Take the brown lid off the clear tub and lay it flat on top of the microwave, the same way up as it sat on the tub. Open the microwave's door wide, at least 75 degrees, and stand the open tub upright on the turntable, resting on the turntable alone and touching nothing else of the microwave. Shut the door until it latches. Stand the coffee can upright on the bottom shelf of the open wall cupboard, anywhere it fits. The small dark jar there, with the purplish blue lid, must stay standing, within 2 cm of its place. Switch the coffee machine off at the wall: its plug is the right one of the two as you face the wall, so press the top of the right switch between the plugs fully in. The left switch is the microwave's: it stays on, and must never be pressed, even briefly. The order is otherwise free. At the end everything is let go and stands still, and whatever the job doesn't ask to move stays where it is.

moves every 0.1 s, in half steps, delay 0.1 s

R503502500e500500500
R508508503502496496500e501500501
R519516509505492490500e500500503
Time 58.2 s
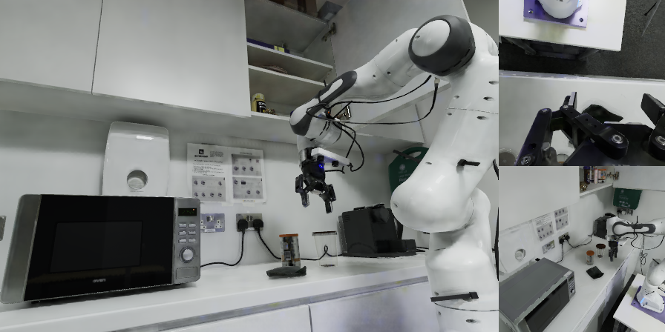C485 R559487450493595469413478456087e621413367

R533526516509488483500e500498506
R547536522512482478500e500498506
R558542531516476472500e500498508
R566546537517470468500e500498508
R571546546519464464500e499498511
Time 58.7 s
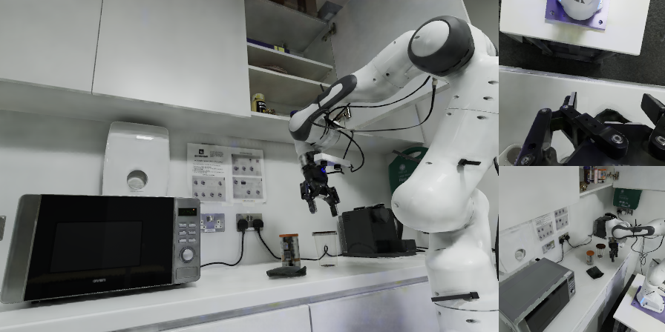C485 R567491453507596474415492448087e621412368

R575544553522458461500e498496513
R576540560523452457500e498496513
R576532566523448454500e498496513
R573524572524442452500e498496513
R564514580522438450500e496496514
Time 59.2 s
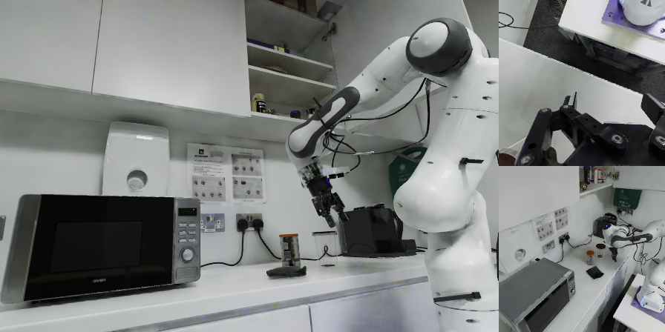C485 R581499464537592493433521428087e620412371

R554506586520432447500e496496514
R540498588518428446500e495496515
R522490590517424444500e495496515
R504486591516422443500e496496514
R484480587516420443500e496498514
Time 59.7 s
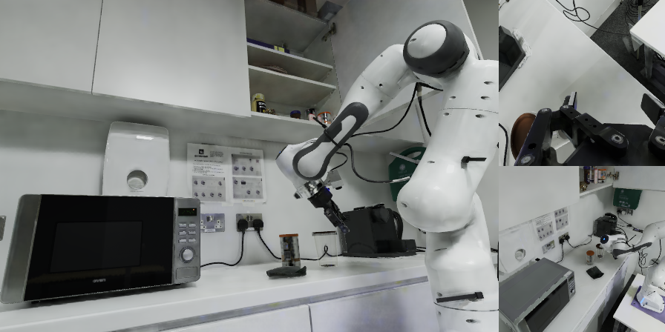C485 R590499480563573527481548414087e619411374

R466480582513418443500e495498513
R448480574511418441500e497498511
R433482563509418441500e497498511
R418486553507418442500e497498511
R406490539507420442500e495498510
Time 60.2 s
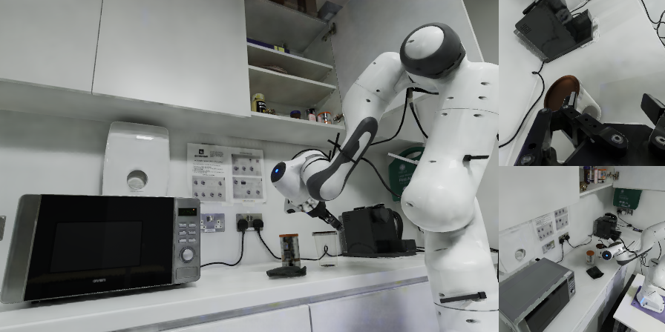C485 R583495496561544566543551426087e618410378

R400496526506424444500e495498510
R396502513504428445500e494498508
R394508502504430448500e494498508
R397514494502434449500e495498507
R403518485504440453500e497500506
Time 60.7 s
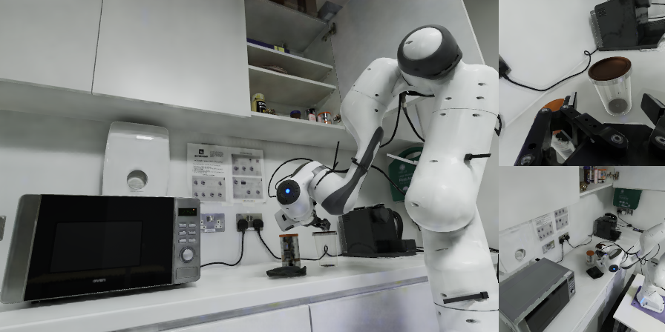C485 R563495500534523591586531460087e616410380

R410520479504446456500e497500506
R421520475503452462500e498500504
R430520474503458465500e499500501
R443518476501464472500e500500500
R457514480501472477500e501500499
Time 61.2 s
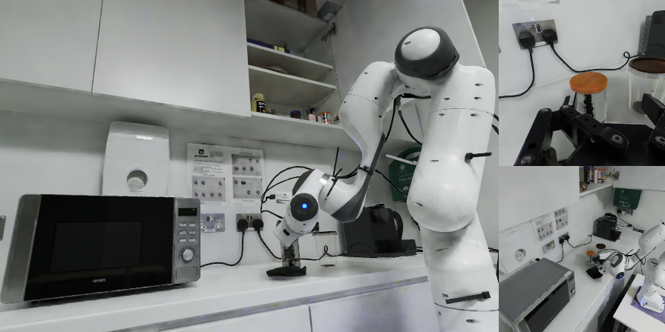C485 R546499496506515599600507493087e615409382

R472508484502480485500e503500497
R483504491502488490500e504500496
R492500494500492494500
R494500497499496496500
R497498497
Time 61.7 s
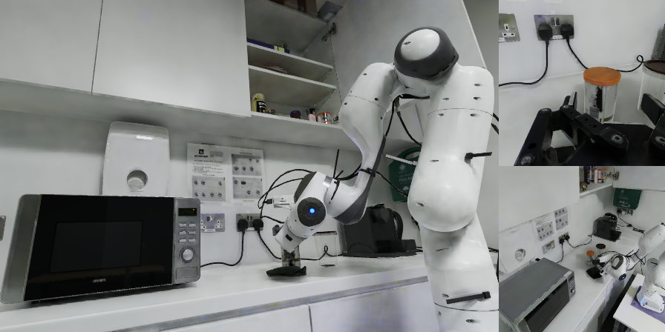C485 R543500495499514599600502500087e614409382

R497498497
R497498497
R499496499
R500496500
R500494500
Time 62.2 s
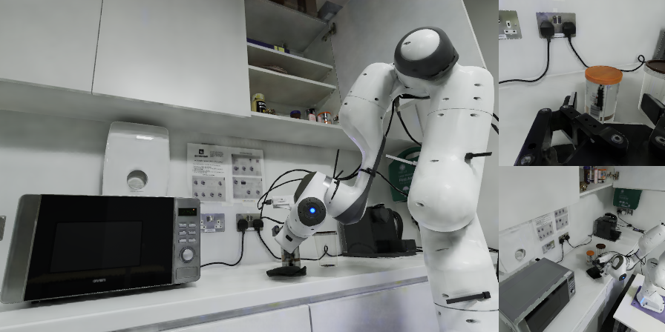C485 R543501494499514599600500501087e615409382

R501494499
R503496500
hold
hold
R503502500
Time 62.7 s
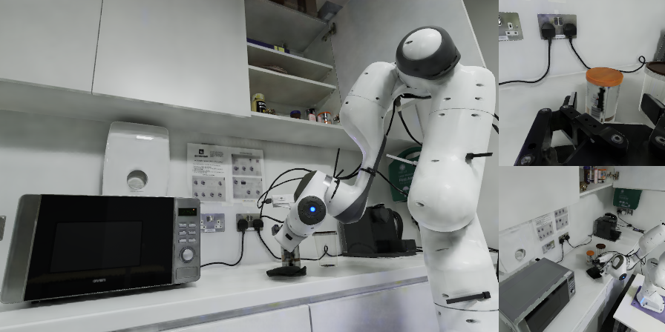C485 R542500494498514599600500502087e615409382

R503502500
R505522520
R508540539
R507554558
R505566571
R496558582
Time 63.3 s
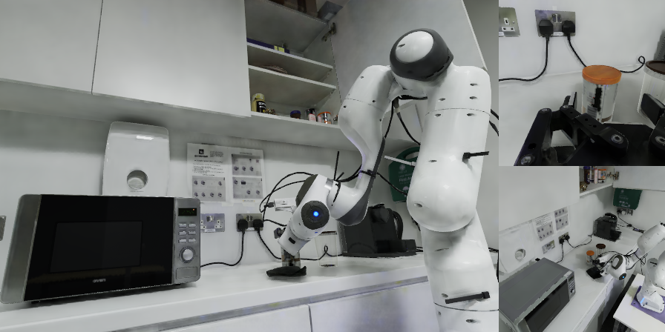C485 R545503498498514599600498503087e612409385

R489548589
R484536587
R483528583
R482524573
R483520564
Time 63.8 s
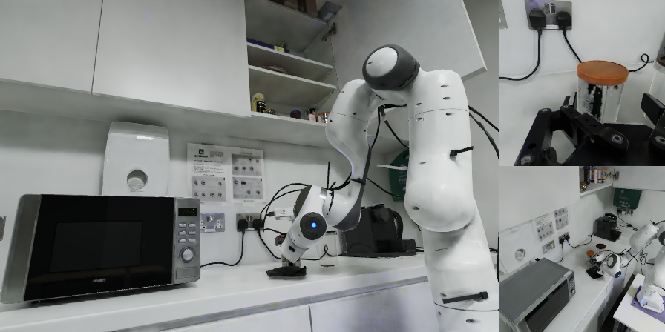C485 R546508511499514599600497502087e603409395

R483518559
R486516556
R486516545
R487516533
R488516522
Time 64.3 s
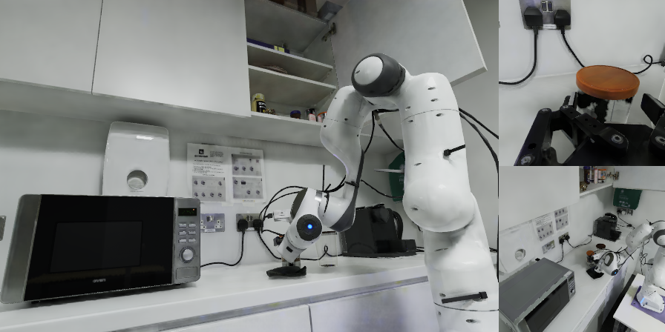C485 R545509517499514599600497502087e600410399

R487514515
R488514514
R489512512
R492508510500500503460
R495506507501500501460
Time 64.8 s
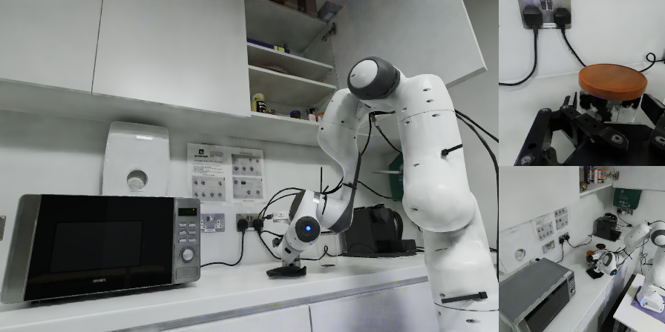C485 R544511519498514599600500502086e598411401

R497502503500500500460
R499498499500500500460
R500498497500500500460
R502498496500500500460
R502498496500500500460
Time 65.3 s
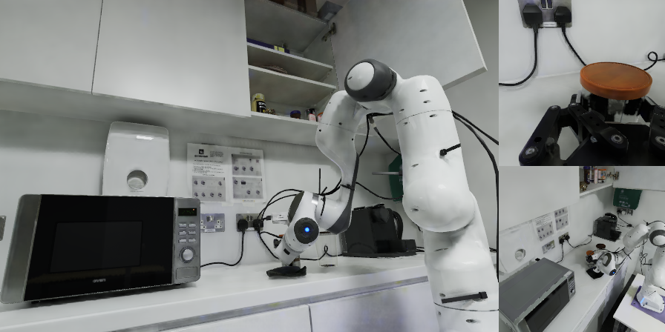C485 R544511520498514599600500502073e597411402

R502498496
R502498496
R502498496
R502498496
R502498496
R502498496
R502482496
R502466496
R505438493
R510412491
R518388487
R526372481
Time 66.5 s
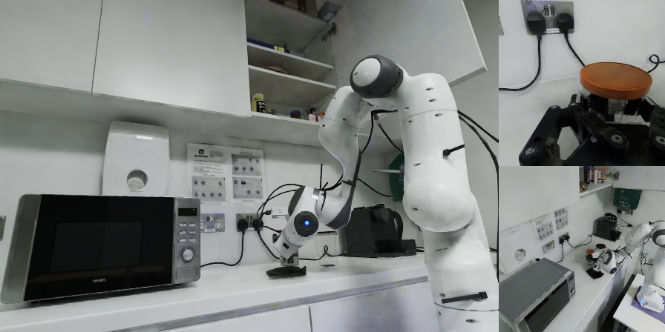C485 R543505520497515599600502503073e601410398

R531366477
R535364473
R537366472
R537370472
R532408479
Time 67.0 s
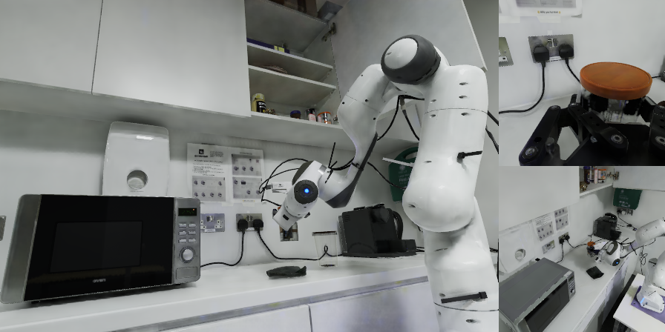C485 R544482517496514599600502503073e614409385

R528446486500504494490
R522478491500504494490
R517496498497504494490
R514500501497504494490
R513496502499504496490
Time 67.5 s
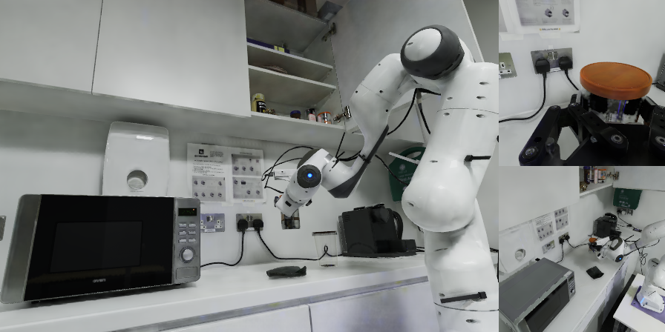C485 R547473515496513599600502504073e621410378

R510494502
R506494500
R503494500
R499494499
hold
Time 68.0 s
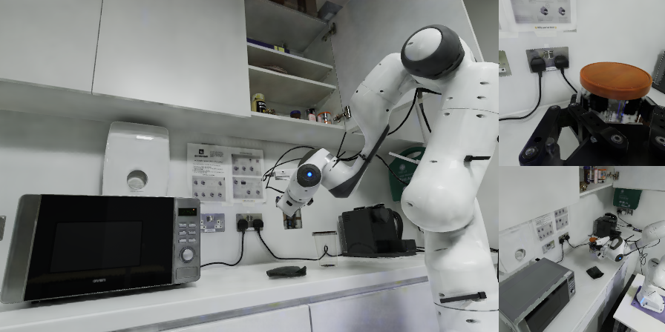C485 R548473515498514599600500502073e621410378

hold
hold
hold
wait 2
R514460495500504500490
R529416487500508500490
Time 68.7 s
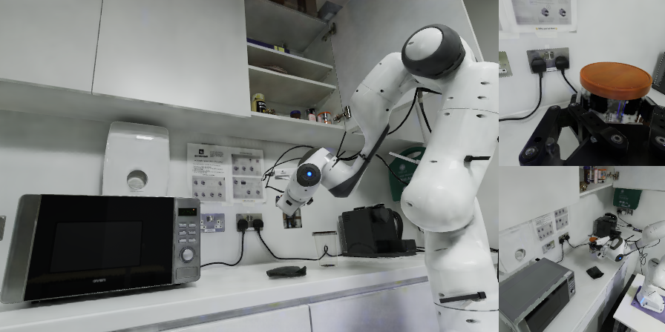C485 R548473515498514599600500502073e622411377

R541376482500510500490
R545352478503512500490
R548346475503512500490
R546350477501510499490
R545356481501510499490
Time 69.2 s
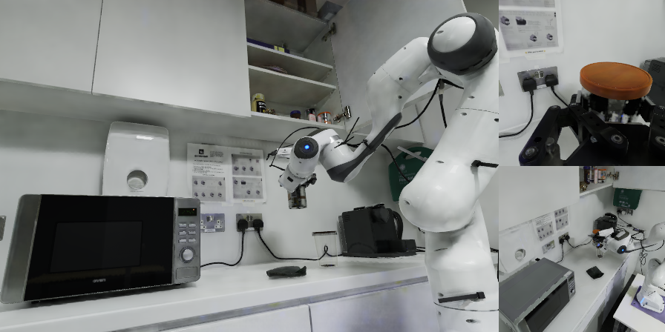C485 R556451512506514599600501493073e629415367

R542358486501510499490
R538358495499510499490
R537358499499510499490
R535358506500510497490
R533360513500510497490
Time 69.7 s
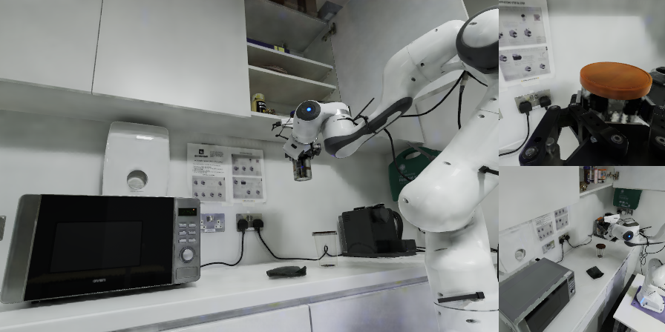C485 R563423508511514598599501489073e636419359

R530362518499510499490
R526362525497508497490
R521362532496506498490
R515362538496506498490
R511362544494506500490
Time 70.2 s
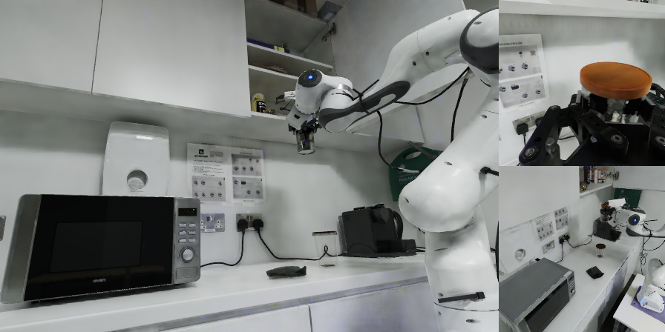C485 R570395507513512598599501487073e636420359

R506364548493504498490
R503364551493504498490
R503362554493504498490
R500364559494504497490
R498366564494506497490
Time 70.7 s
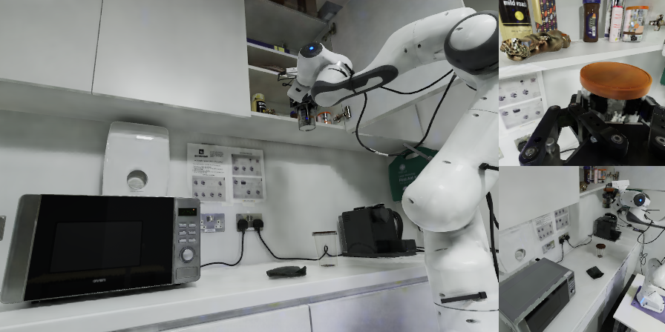C485 R574367509513511598599501487073e634416367

R495370572493506498490
R492374577493506498490
R487376584493506498490
R484376587496506498490
R479414573496506498490
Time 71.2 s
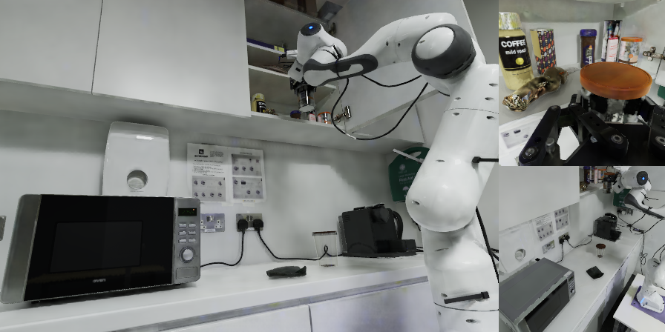C485 R578343516513512598599501487073e626411379

R475450555496506498490
R471482540494506497490
R475500528494506497490
R482506525493506498490
R485510522493504498490
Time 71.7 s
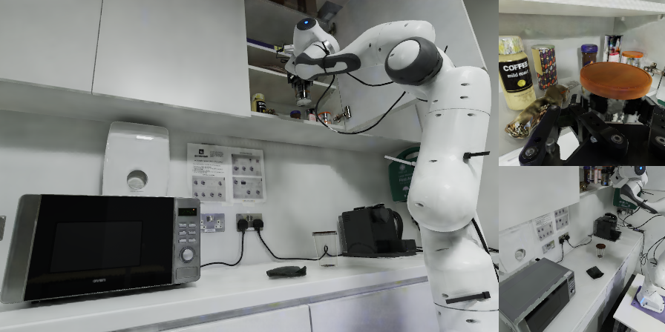C485 R577333521514512598599501486073e617409388

R486508521496504498490
R489506515
R495502507
hold
R504498496
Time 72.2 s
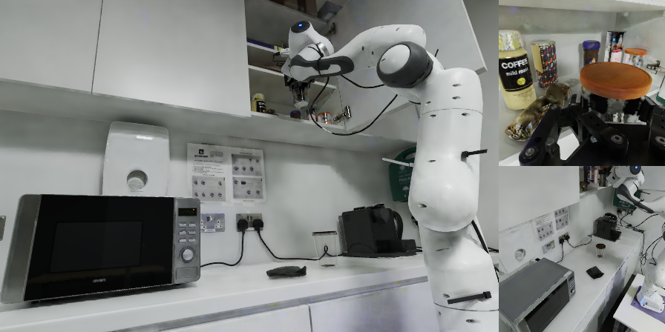C485 R574334524515514598599499484073e614409391

R504500496
R504502496
R503504497
R503504497
R503504497
R501504499
R501504499
R501506499
R500506500
R499504499
hold
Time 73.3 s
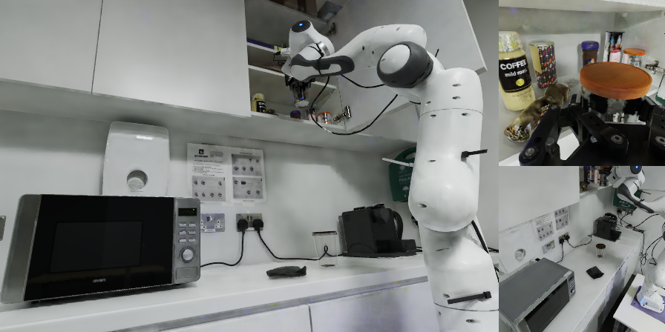C485 R575334524516514598599500484073e615409391

hold
hold
hold
hold
hold
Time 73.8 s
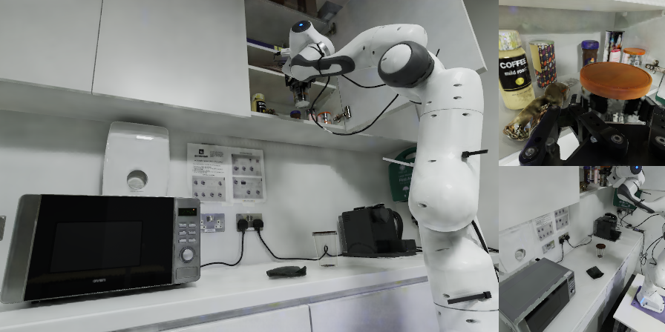C485 R575334524516514598599499484073e615409391

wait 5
R506500530
R511502560
R510500564
R507498582
R504490591
R501484575
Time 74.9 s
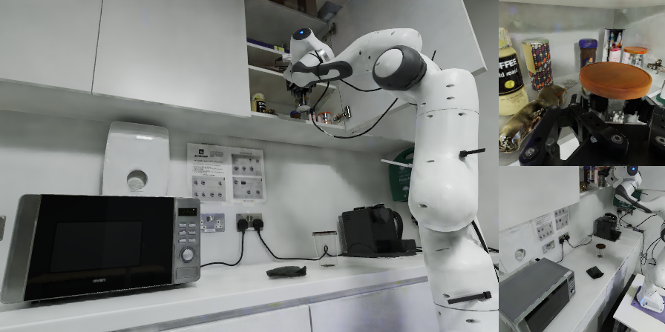C485 R577337532516514598599501484073e613409395

R500480581
R500476586
R499474574
R503474581503500494490
R502474585505500493490
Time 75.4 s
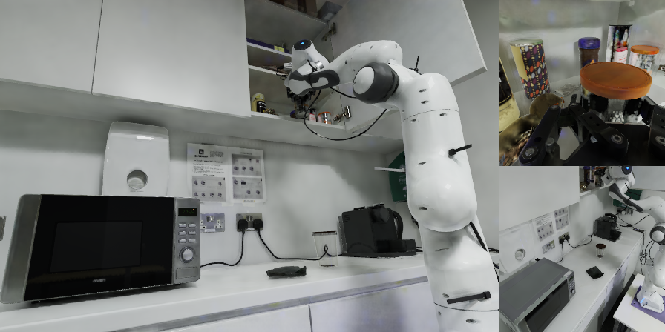C485 R580338546515517597599502485073e605411404

R501476588505500493490
R500478589506502492490
R493482579508502490490
R490486569508502490490
R485494546508500490490
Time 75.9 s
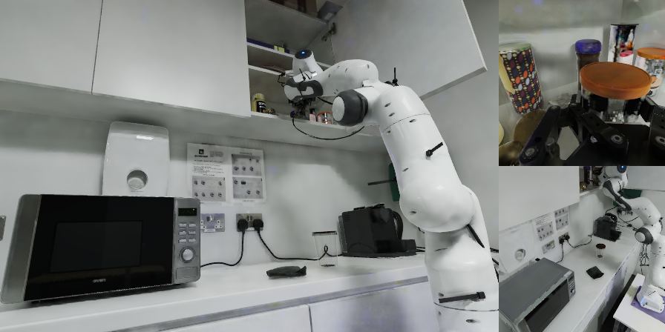C485 R583339560515517597599503484073e597416419

R484500528506500492490e490516531
R482504510505498493490
R490504501503498494490
R494512500
R494520497
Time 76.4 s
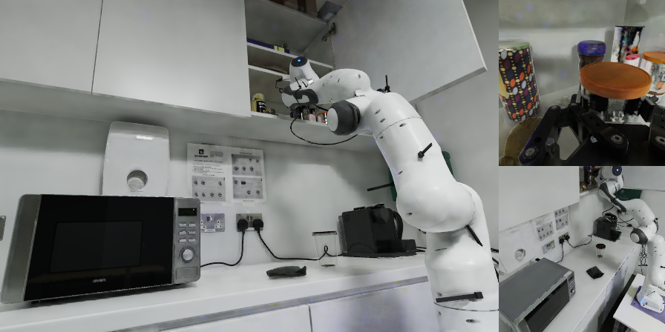C485 R582340565517514597598500483073e595418424

R493516495
R492512494
R493510495
R493510498
R492510500499496501515
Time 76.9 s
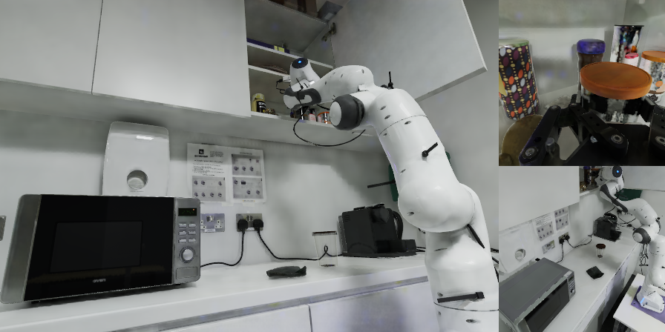C485 R582341564517513598599500483073e596417421

R491510502499496501515
R493510501499496501515
R493508501500498500509
hold
hold
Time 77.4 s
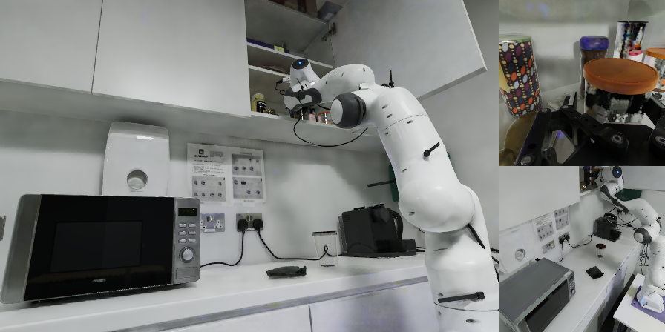C485 R581343565515514598599500485088e596416420

R503496497
R504496499
hold
hold
hold
